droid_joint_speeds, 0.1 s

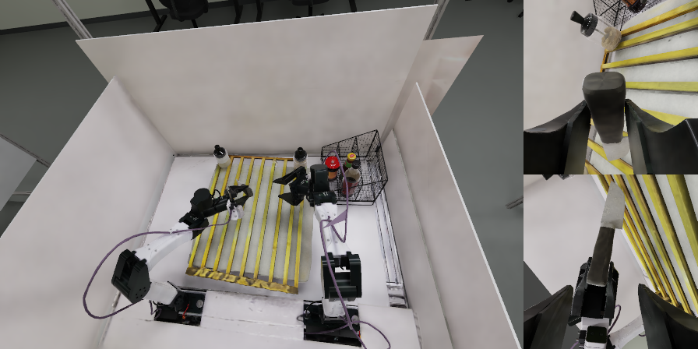R joints 6 100 81 -21 -45 75, 421 -109 245, 44 76 -48, -48 -25 -84, 67. L joints -27 91 60 19 34 57, 404 26 234, 47 -87 -18, -64 -19 -75, 34. Camera -12 -196 1064, 51 17 -84, 9 -99 -14

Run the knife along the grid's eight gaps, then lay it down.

[0.00, 0.00, 0.00, 0.00, 0.00, 0.00, 0.27, -0.12, 0.55, 0.14, 0.87, 0.32, -0.20, 1.00]
